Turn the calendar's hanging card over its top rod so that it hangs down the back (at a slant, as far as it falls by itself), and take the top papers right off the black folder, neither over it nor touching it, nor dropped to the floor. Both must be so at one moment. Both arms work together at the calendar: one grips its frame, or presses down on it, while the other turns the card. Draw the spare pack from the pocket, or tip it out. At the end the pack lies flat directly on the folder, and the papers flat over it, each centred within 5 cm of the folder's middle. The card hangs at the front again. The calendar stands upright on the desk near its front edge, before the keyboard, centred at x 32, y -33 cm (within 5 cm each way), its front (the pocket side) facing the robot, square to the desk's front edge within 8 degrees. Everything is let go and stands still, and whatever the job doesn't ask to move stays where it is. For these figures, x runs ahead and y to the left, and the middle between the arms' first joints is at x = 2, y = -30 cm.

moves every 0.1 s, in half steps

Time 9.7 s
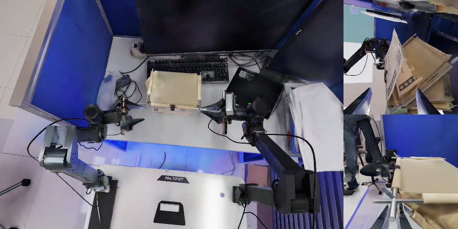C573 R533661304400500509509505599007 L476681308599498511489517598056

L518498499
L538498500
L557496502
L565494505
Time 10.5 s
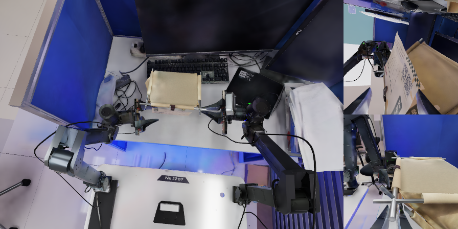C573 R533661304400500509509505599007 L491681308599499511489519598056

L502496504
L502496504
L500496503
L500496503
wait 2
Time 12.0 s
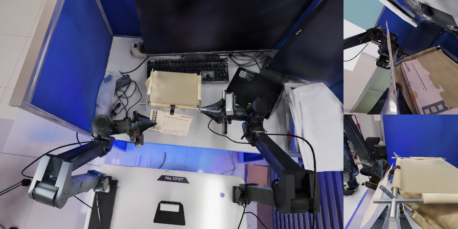C573 R533661304400500509509505599007 L490672295599498511492561579011

L496450463379502489500
L497450472376502489500
L499446489375502488500
L500440497375502488500
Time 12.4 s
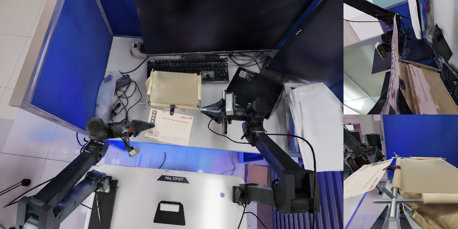C573 R533661304400500509509505599007 L490660291599498512500598519011

L500440513375502488500
L503442522375504488500
L504448534377504488500
L505452542377504488500
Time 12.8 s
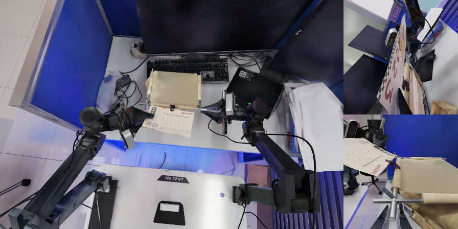C573 R533661304400500509509505599007 L490648295599498513508585448011

L505462552380504487500
L506470558383504487500
L505482565383504487500
L505488568386504487500
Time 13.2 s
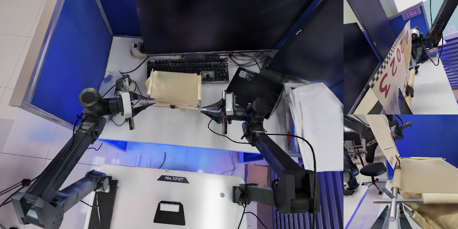C573 R533661304400500509509505599007 L492643307599499513513529405011

L505504568386504487500
L507512566387504485500
L506522558394504486500
L505526552401504486500
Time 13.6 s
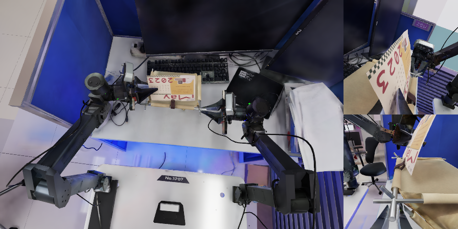C573 R533661304400500509509505599007 L493646320599499514512460409011

L502524537422504490500
L500522526438504492500
L501508511467504494500
L500502503487504497500
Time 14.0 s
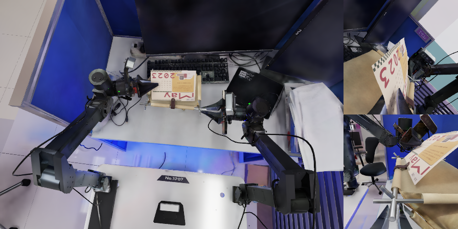C573 R533661304400500509509505599007 L493650324599499514510431429011

L498496499
hold
hold
hold
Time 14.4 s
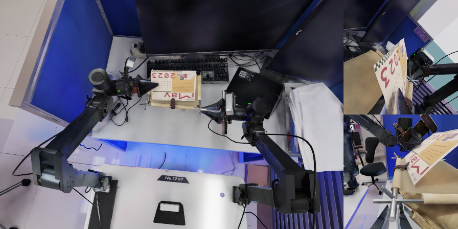C573 R533661304400500509509505599007 L493649324599499513509430429011

hold
hold
hold
L477500497500500500529
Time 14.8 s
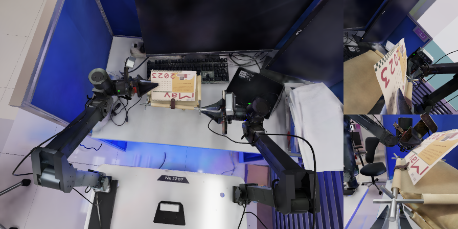C573 R533661304400500509509505599007 L493649324599499512508430429017

L451500495500500500529
L436502491500500500516
L437500486
R500504500486502502493 L463500489
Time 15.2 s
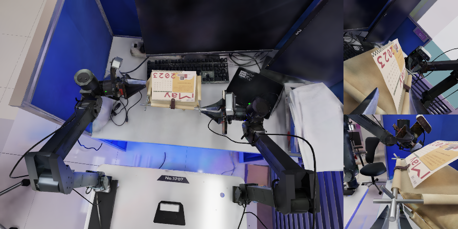C573 R533661304400500509509506599007 L481649324599499513509431428039

R501508498472502503493 L489500491
R501514496455504505493 L501500493
R499516494445504508493 L501502496
R501518496441504507493 L501500496
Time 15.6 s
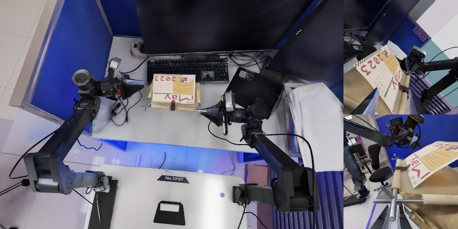C573 R533663303401499510509533594007 L480649323599499512508431428039

R501516496441504507493 L501502496
R501516496438504507493
R501516496438504507493
R500518497438506507493
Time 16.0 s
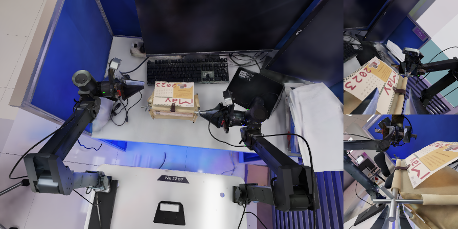C573 R533666302401499513509565575007 L481649323599499512508430429039

R500518497437506509493
R501522496440506509493
R499526494443504508493
R500544497461502505493
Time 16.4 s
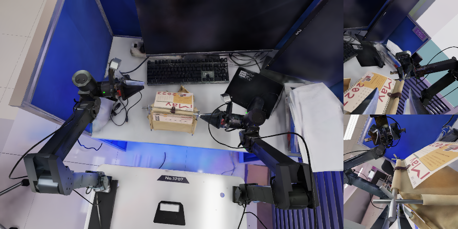C573 R533671301401499516507587548007 L481649323599499512508430429039

R500558500480502502493
R500562500494502501493
R500558500
R501544498
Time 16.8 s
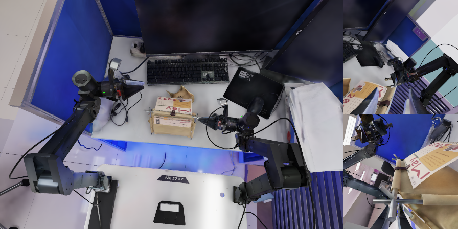C573 R533683302401500517507590543007 L481649323599499512508430429039

R501532498
R501518498
R500516497
R500510497
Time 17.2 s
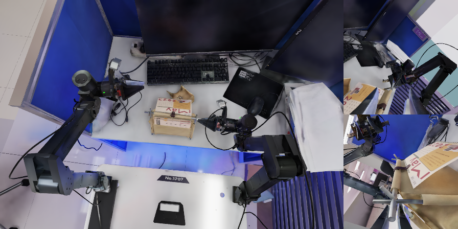C573 R533686302401500517507590544007 L481649323599499512508430429039

R500506497
hold
hold
hold
hold
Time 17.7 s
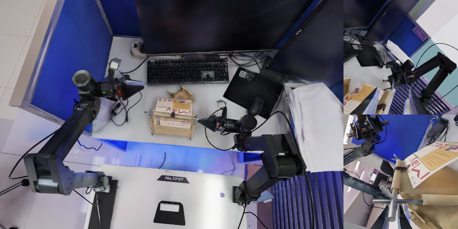C573 R533687301401500517507590544007 L481649323599499512508430429039

hold
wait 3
R500500500498500499533
R500500500497500500533
R500500500497500500525
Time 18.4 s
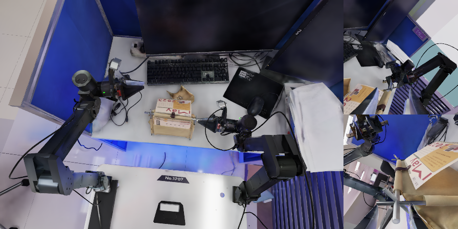C573 R533687301401500517507590543036 L481649323599499512508430429039

R502500501500500500506
hold
hold
hold
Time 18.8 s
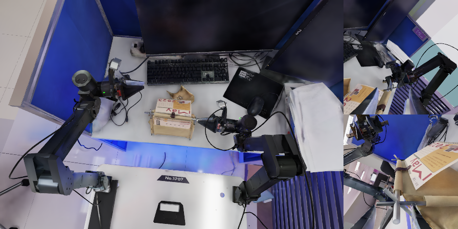C573 R533687301401500517507590543039 L481649323599499512508430429039

R519496495500516500500
R539492492500534500500
R562482493499554502500
R573474494499566502500
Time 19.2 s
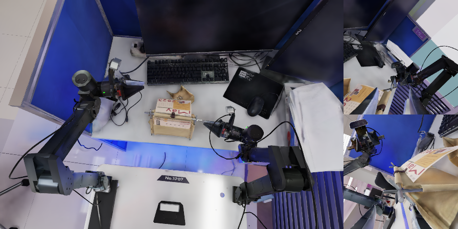C573 R541685299408500540517591539039 L481649323599499512508430429039

R585462498488576506500
R593456502477580510500
R597460503468582515500
R600468502461582518500
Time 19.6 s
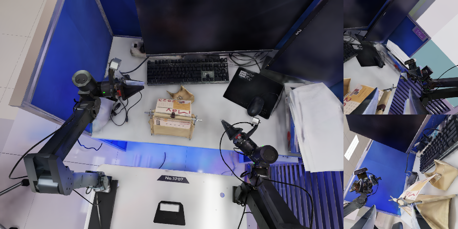C573 R558673298439501580527594520039 L481649323599499512508430429039

R602482499460582519500
R604486497460584519500
R610488492465588518500
R615488486471590518500
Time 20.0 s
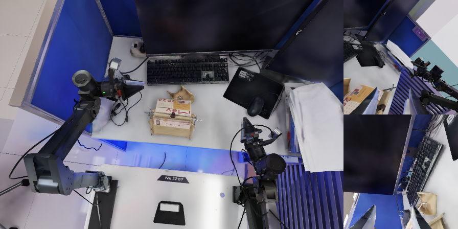C573 R577668297489516598519597487039 L481649323599499512508430429039

R617494480476592517500
R620494477481594518500
R622498471485596516500
R622500468490596515500
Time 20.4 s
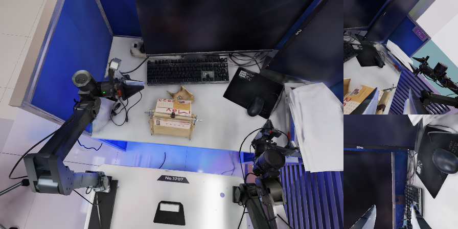C573 R599667293543530586496595469039 L481649323599499512508430429039

R616508462493594515500
R613512459499592514500
R610522454502592514500
R604528452506590512500
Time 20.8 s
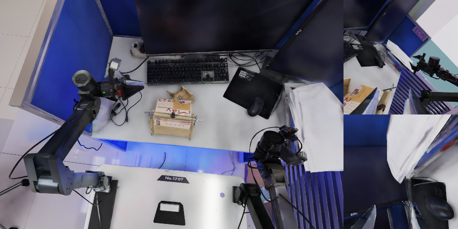C573 R619672286579538547471592475039 L481649323599499512508430429039

R594530452507584511500
R588530452508580509500
R569524460508564506500
R553516468508550503500
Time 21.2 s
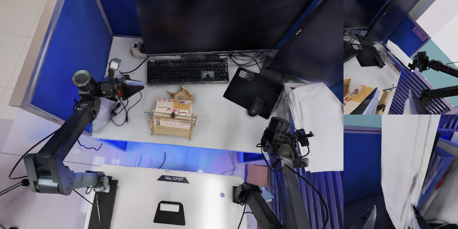C573 R634678279590544508457590493039 L481649323599499512508430429039

R529504479506530499500
R510498490502514497500
R503494492501506496500
R504492495
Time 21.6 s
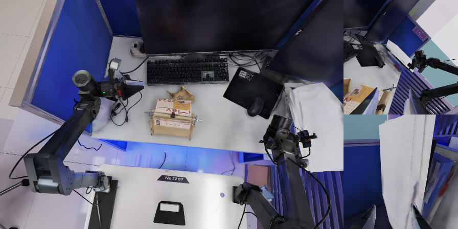C573 R637679277590544502456590499039 L481649323599499512508430429039

R504492495
R504494495
R502494497
R501496498
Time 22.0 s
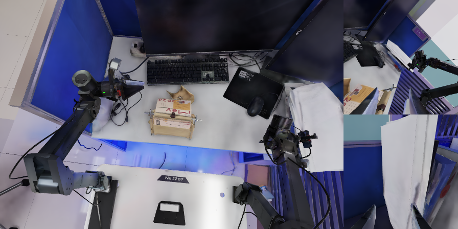C573 R637678277590543501457590499039 L481649323599499512508430429039

hold
hold
hold
R502524497500494487500
R505546497503490474500
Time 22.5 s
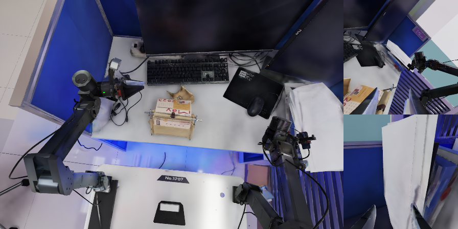C573 R637682276592538502462592498039 L481649323599499512508430429039

R510568497504484460500
R513570505507480452500
R508534509509484466500
R506502512514486473500
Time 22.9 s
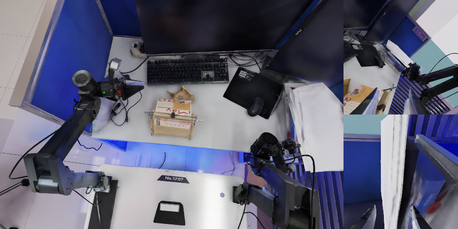C573 R639695275598517511484599495039 L481649323599499512508430429039

R507514508510488475500
R502508504508490483500
R500482510513492490500
R498488509505494497500
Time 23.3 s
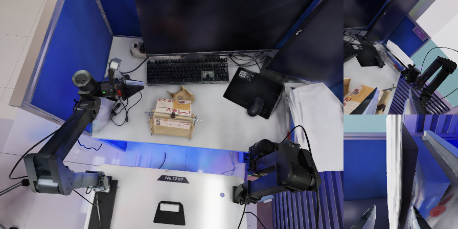C573 R639696275599507514493600499039 L481649323599499512508430429039

R498500506
R498502503
R498502503
hold
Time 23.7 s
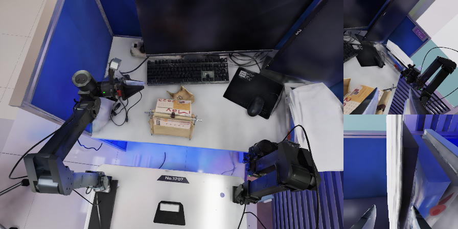C573 R639696275599507515493600499039 L481649323599499512508430429039

hold
hold
hold
R512500501
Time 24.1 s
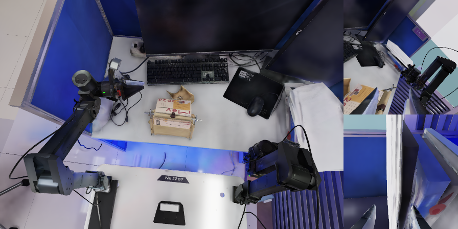C573 R640696275598507516493600499039 L481649323599499512508430429039

R522502502
R533502503
R539502502
R532500505500496500500
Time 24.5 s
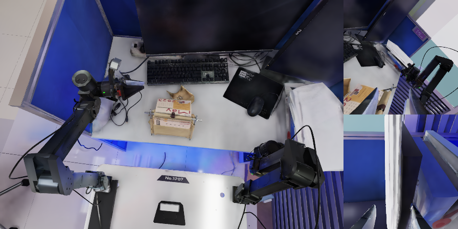C573 R646697275599508515493600498039 L481649323599499512508430429039

R522500504
R510500503
R503500502
hold
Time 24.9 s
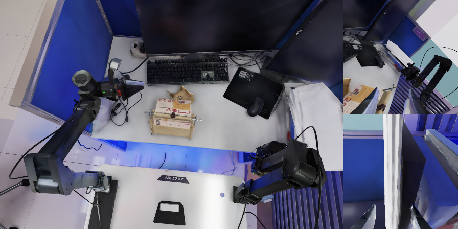C573 R648697275598508517492600498039 L481649323599499512508430429039

hold
R502498501501500498461
R502498501501500498461
R500498500501500498475
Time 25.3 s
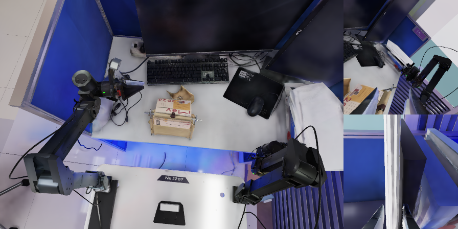C573 R648697276598507517493600499020 L481649323599499512508430429039

R500500500500500500481
R500500500500500500481
R500500500500500500481
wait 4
R497480500 L515498497518496506521
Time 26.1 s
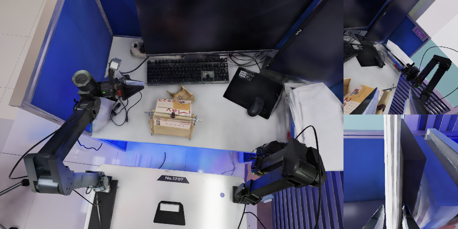C573 R648696276598507517493600499020 L481649322599499512508432428044

R494462498 L528498494534492512521
R487446497 L545500492555488518511
R480438500 L551502494567486522500
R456428511 L553502494571484523500
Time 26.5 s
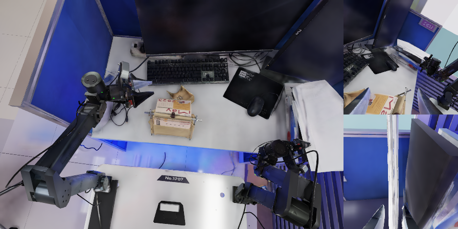C573 R644685276598507518493600498019 L490649320598505519519461410059

R434428519501504498490 L552504492573484524500
R419432523501502496490 L553504494573484524500
R416432520502500494490 L553502494571484526500
R414430519504486495490 L552502495571482526500
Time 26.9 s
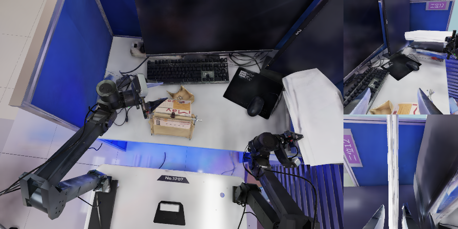C573 R628672282597504523497600497019 L501650318595509530530507405059

R412430518505474497490 L552502495574482525500
R414436516502462497490 L554502496574484525500
R415438517502456497490 L558498497574484525500
R417446524502454497490 L562498498573484527500
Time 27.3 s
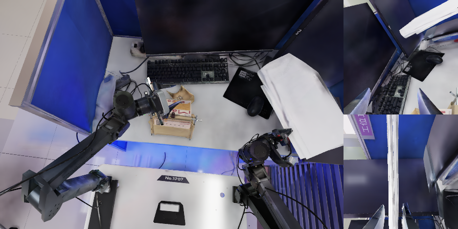C573 R611661285588501548499600499019 L512650315591507541531553421059

R418454533502452497490 L567502499570482527500
R418466543501450498490 L572504503568482530500
R418472550503450500490 L576502504568482530500
R422478551503452502490 L586500507564480532500
